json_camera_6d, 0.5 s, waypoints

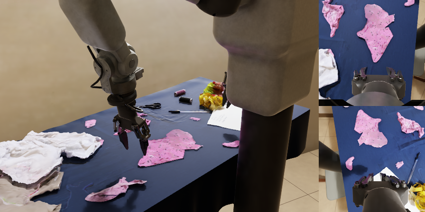R 234 -6 1393, -33 93 18, -50 -34 80, 23. L -68 125 1135, 14 84 53, 81 21 -54, 65. Camera 625, 0 -92 -39
{"right": {"position": [0.234, -0.006, 1.393], "rotation": [-0.800, -0.170, -0.575, -0.502, -0.335, 0.797], "gripper": 0.023}, "left": {"position": [-0.068, 0.125, 1.135], "rotation": [0.564, -0.507, 0.652, 0.814, 0.208, -0.543], "gripper": 0.065}}

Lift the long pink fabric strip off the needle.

{"right": {"position": [0.234, -0.006, 1.393], "rotation": [-0.800, -0.170, -0.575, -0.501, -0.335, 0.798], "gripper": 0.022}, "left": {"position": [-0.113, 0.187, 1.061], "rotation": [0.810, -0.440, 0.389, 0.546, 0.321, -0.774], "gripper": 0.066}}
